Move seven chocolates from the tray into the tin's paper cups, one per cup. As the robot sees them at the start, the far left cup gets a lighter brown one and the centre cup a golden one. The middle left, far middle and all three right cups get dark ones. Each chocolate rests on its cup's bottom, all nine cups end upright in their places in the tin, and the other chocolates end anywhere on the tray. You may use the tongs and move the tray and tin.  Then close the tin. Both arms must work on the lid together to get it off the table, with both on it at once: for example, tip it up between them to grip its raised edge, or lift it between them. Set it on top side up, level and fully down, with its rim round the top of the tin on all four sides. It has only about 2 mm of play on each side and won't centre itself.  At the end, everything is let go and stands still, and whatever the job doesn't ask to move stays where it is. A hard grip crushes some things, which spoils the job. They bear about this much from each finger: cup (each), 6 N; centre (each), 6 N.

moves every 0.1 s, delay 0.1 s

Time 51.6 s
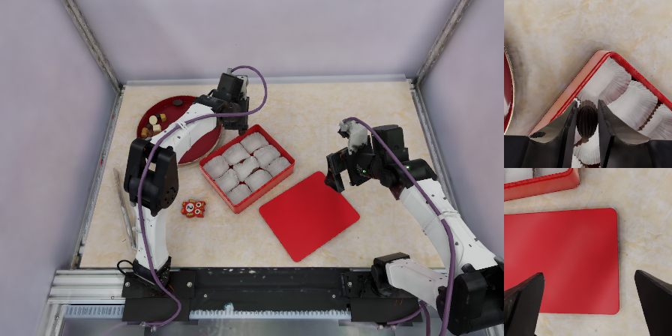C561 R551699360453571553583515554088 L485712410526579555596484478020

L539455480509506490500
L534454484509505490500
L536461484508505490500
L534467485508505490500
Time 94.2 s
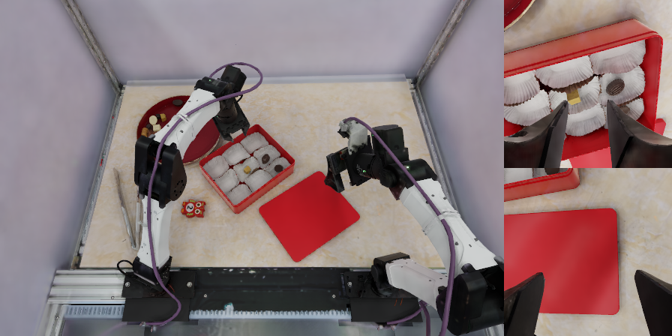C561 R551699360453571553583515554088 L478711400505595530589482542039

L470498521505511502507
L472499522506512502507
L467500526506513503506
L475500523506511501500
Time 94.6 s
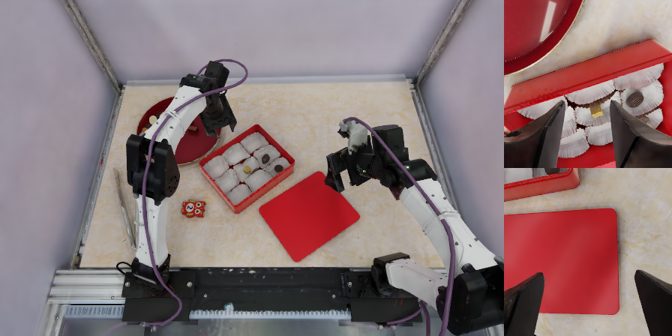C561 R551699360453571553583515554088 L467711404504595531592484535045

L471503526505510502508
L472508527505512503507
L468512530504513503505
L474515525503511503500
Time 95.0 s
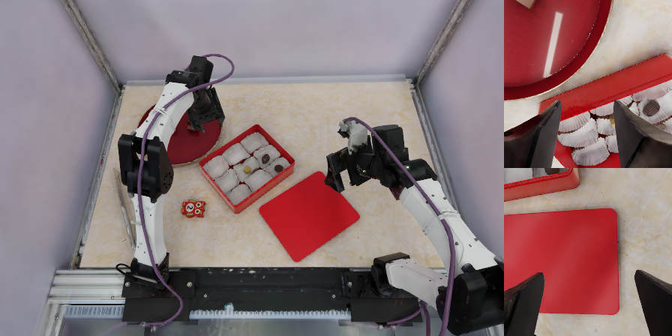C561 R551699360453571553583515554088 L457709409504594535595486528052

L471517524502511503507
L469515523502512503507
L465512526503513503506
L472511523503510502500
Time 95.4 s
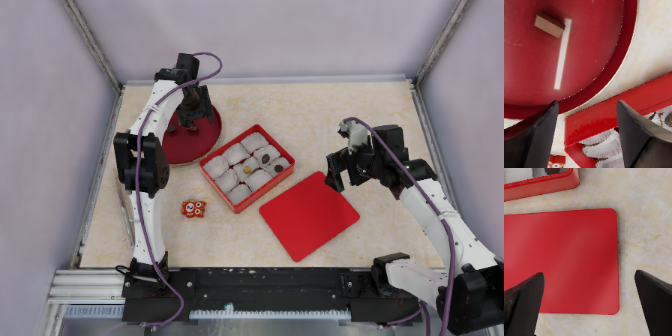C561 R551699360453571553583515554088 L447711414503593536597489521058

L468513519501510503506
L468514517500512503505
L463514519499514503500
L469514514498511503500
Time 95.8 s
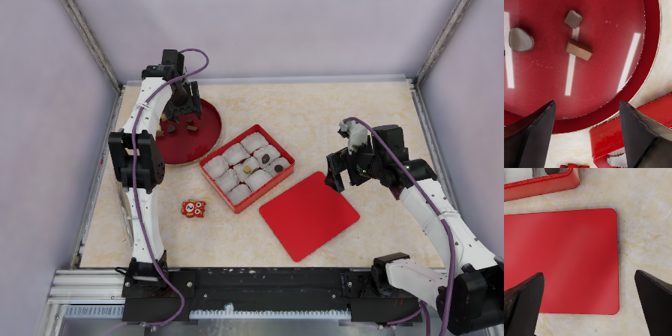C561 R551699360453571553583515554088 L437711419502593538599492514063

L468519514499511503500
L470524515499512503500
L468526520501513502500
L472538521502511502500
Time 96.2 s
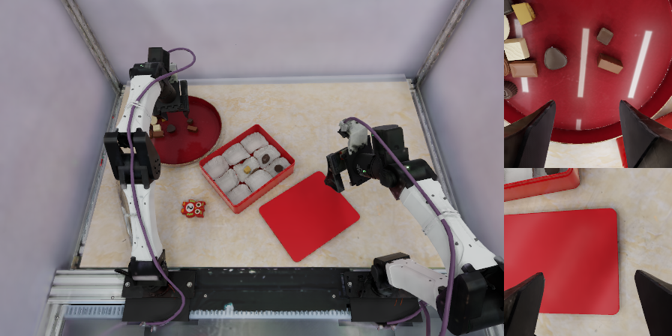C561 R551699360453571553583515554088 L427713423501593538600496507063

L477545516502509501500
L487548515503508500500
L495544515503507500500
L498536515504505500500
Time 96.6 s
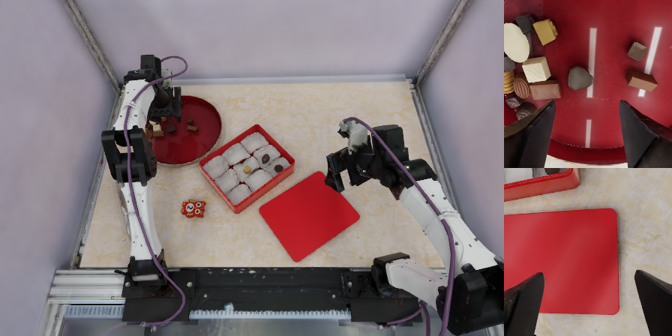C561 R551699360453571553583515554088 L419722425501593536600498502063

L498532513503503500500
L498533508
L498532506
L498531505500502500500
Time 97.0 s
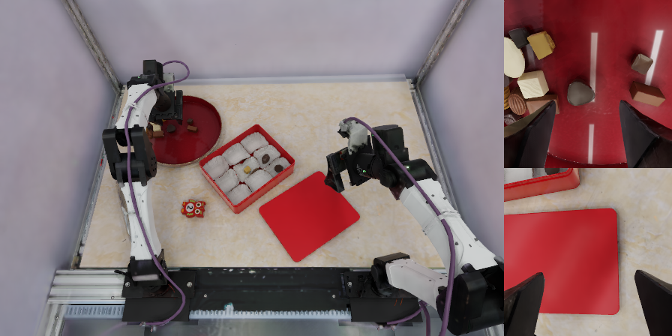C561 R551699360453571553583515554088 L419727426501592538600498501063

L498529505
L498527505500501501500
L498529503
L498529502
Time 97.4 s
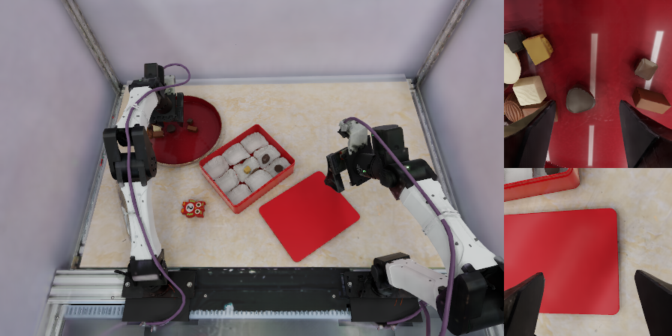C561 R551699360453571553583515554088 L419730427501592539600498501063

L499526502
L499522503
L499520504
L499520503
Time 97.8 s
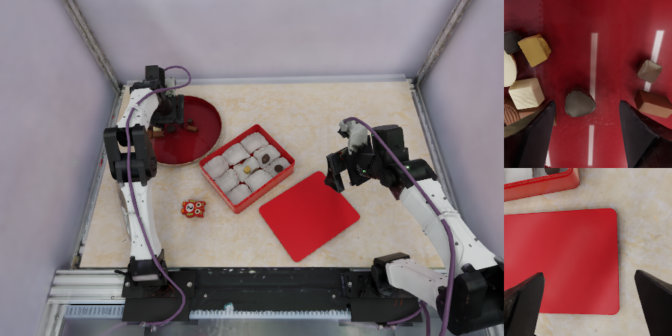C561 R551699360453571553583515554088 L419731426501592539600498501063

L499520503
L499519502
L499514501
L499506500
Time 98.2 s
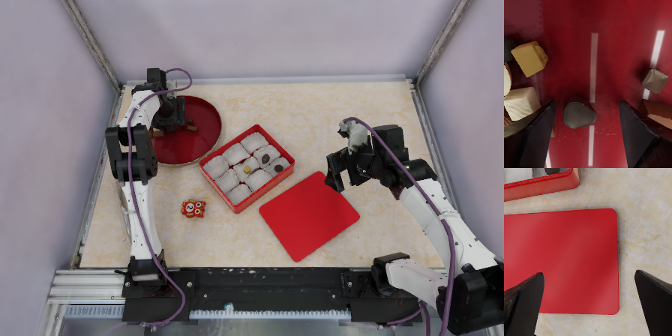C561 R551699360453571553583515554088 L419735427501592539600499501063

L500506499
L500506498
L500506498
L500506497
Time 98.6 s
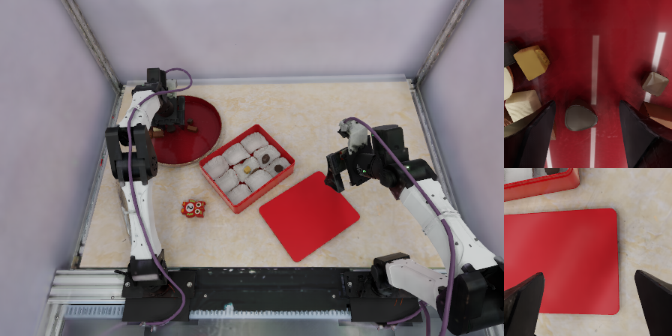C561 R551699360453571553583515554088 L419735428501592540600499500063

L500506497
L500491495
L500476492497500500500
L500460491497503499500
L501443491497507499500
L501441493500514498500
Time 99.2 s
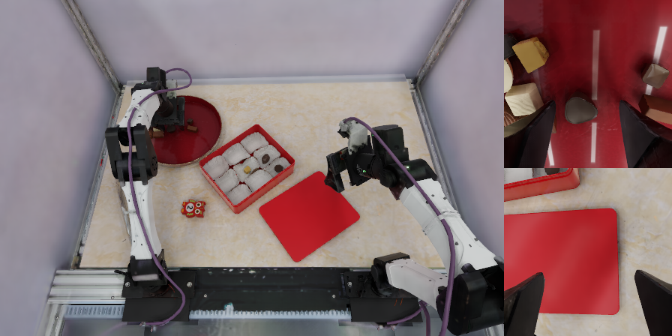C561 R551699360453571553583515554088 L419732426501593537600500499063

L502449490501519496500
L503468482499523496500
L503474480499525496500
L504473485502527496500
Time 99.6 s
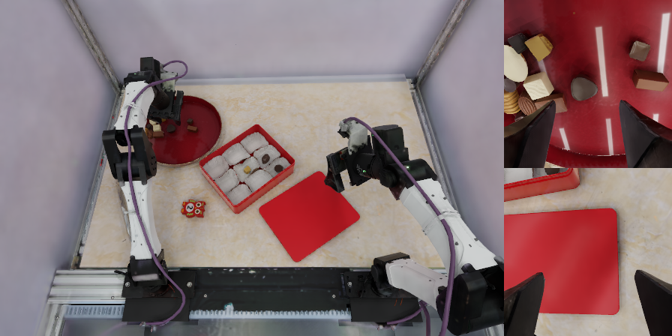C561 R551699360453571553583515554088 L418725425507593535599499483063

L505472487504528496500
L505477497508527497500
L504483507513525498500
L504491509512517498500
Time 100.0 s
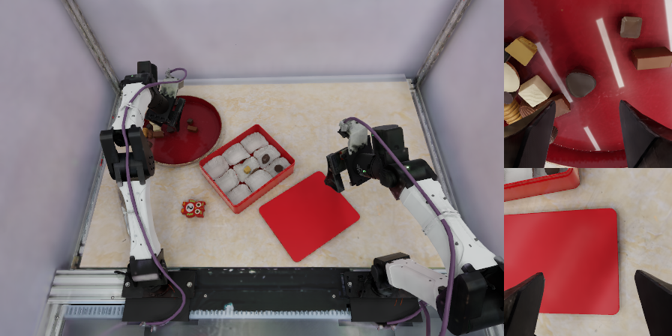C561 R551699360453571553583515554088 L418728422517594530591496460063

L504492511512511498500
L503488512511505498500
L503485511510503498500
L503484510508502498500
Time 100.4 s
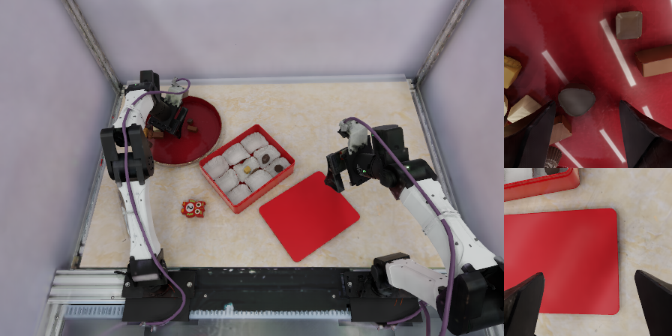C561 R551699360453571553583515554088 L419735422520593530587498450063

L503488507506501498500
L503492504504500498500
L504494502502500498500
L504497500
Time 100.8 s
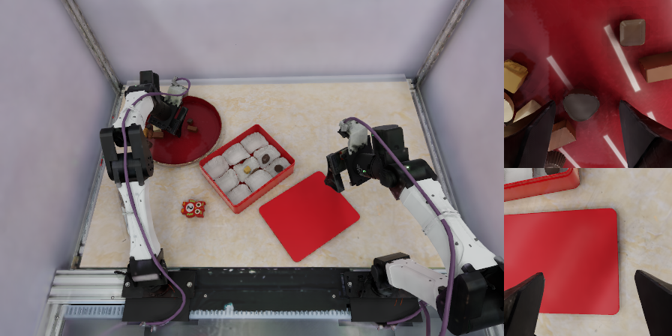C561 R551699360453571553583515554088 L418735424520592534586500450063

L504500499
L504503498499499498500
L504505497
L504505497
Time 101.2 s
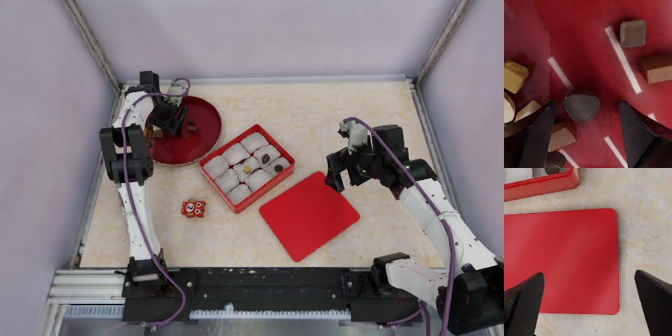C561 R551699360453571553583515554088 L418735424520592535586501450063

L504505497
L504505497
L504505497
L504505497
L504505497
L504505497
L504505497
L504505497
L500505499498499498489
L496505501498499498489
L496505501498499499462
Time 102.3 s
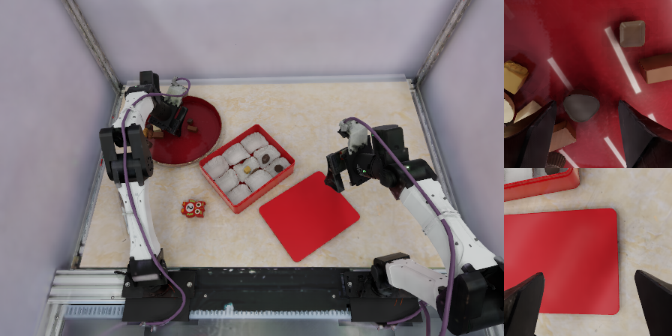C561 R551699360453571553583515554088 L418735424520592535586500450058

L496505500498499499469
L496505498498499499478
L496504497497499499493
L496504497497499499493
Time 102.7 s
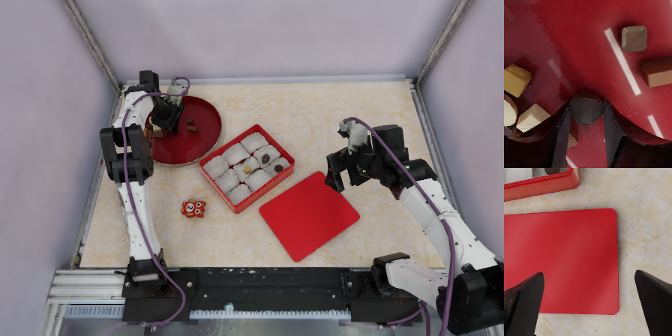C561 R551699360453571553583515554088 L418735425520591535586500450031

L496504497497499499493
L497488495497499499490
L497472492496499499490
L497449491495499499490
L498427490495498499490
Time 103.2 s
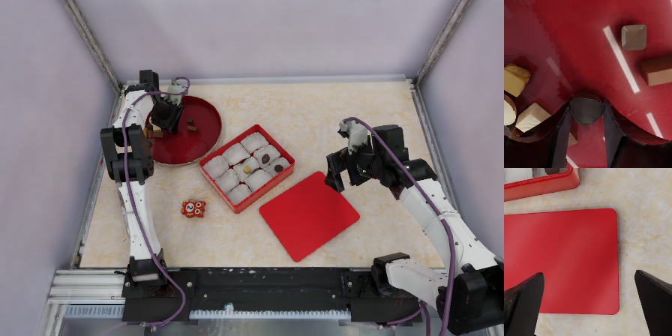C561 R551699360453571553583515554088 L418734425521592533586499450031

L505412487498494501490
L512412475498489502490
L526436465497484501490
L539446466501479500490
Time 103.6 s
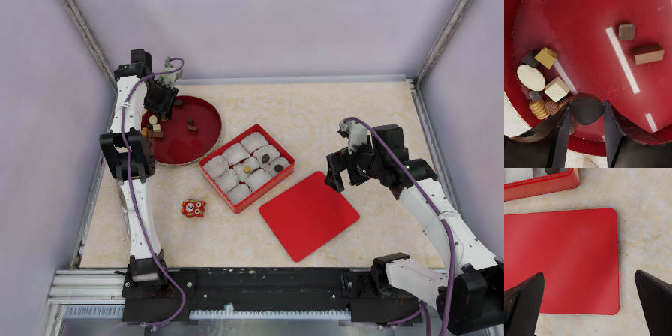C561 R551699360453571553583515554088 L418717425517593534589501454031

L538448477506483499490
L538449485510482499490
L534454490512480498490
L533466482508477498490
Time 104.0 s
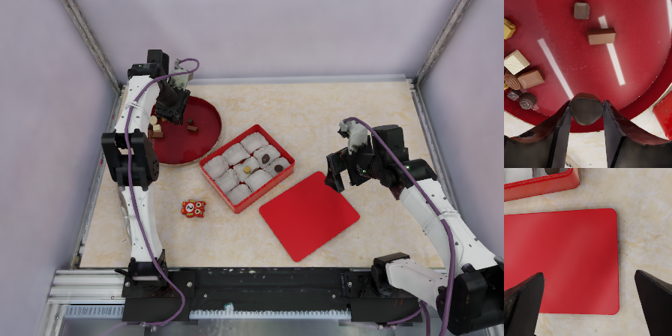C561 R551699360453571553583515554088 L430711416512594532594500465031

L537469478507476498490
L543466480508477497490
L544464480509477497490
L541464479508476497490
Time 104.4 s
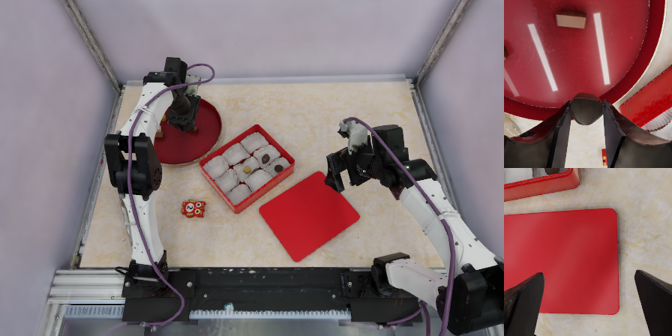C561 R551699360453571553583515554088 L441712408505595531598500481031

L537466477507475497490
L536468475506475497490
L525470482506480497490
L523471479504480498490
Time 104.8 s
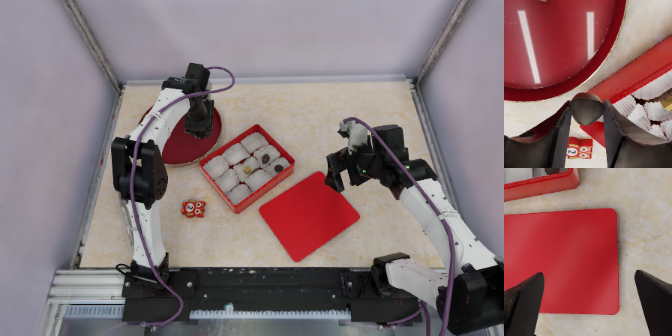C561 R551699360453571553583515554088 L453711401500595531600500499031

L522472474502479499490
L525473464500478500490
L520473469501483500490
L523472469501482499490
